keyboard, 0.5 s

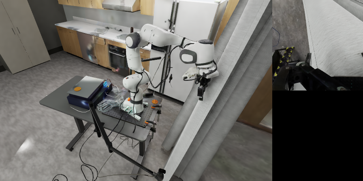R 422 580 683, 19 97 -14, 58 0 81, 87. Camera 1027, 0 61 79, 100 0 0

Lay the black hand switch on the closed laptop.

> a24 f31 w39 i5 q1 j7
